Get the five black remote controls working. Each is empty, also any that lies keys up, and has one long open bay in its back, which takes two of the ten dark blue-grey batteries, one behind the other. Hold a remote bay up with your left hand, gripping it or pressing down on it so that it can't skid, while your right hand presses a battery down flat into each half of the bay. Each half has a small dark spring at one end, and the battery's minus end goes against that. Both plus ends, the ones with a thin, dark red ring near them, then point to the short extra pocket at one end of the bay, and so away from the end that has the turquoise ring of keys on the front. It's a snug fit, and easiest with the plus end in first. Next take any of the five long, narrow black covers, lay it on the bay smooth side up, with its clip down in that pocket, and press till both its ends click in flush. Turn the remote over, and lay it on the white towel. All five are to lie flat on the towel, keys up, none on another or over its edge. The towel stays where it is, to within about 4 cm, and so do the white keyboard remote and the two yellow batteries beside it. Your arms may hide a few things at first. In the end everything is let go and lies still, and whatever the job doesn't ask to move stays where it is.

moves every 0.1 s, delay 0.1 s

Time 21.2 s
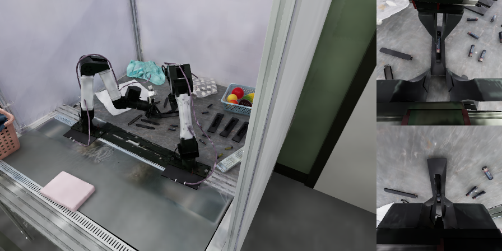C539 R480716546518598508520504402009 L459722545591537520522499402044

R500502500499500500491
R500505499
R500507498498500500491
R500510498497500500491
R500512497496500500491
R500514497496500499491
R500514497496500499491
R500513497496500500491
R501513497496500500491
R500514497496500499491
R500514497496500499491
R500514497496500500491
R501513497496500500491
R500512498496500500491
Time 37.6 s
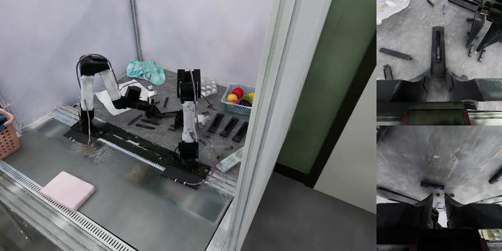C539 R484724517484598506481503402025 L459722545591537519521499402044

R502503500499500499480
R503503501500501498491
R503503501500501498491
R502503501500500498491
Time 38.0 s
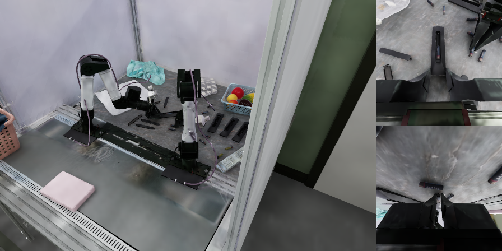C539 R484724517483598505481502402009 L459722545591537519521499402044

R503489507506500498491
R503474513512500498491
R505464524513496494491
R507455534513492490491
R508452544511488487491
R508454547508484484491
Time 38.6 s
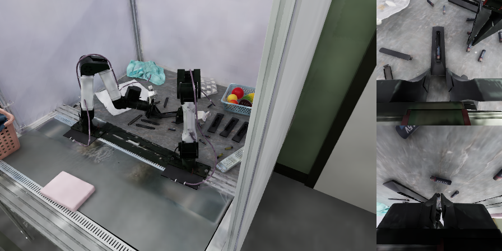C539 R486720521488599511481508402009 L459722545591537519521499402044

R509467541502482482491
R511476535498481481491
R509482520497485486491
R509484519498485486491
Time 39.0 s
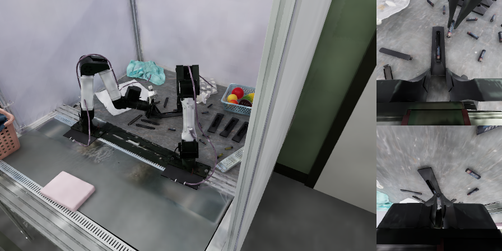C539 R489711540502598517498518402009 L459722545591537519521499402044

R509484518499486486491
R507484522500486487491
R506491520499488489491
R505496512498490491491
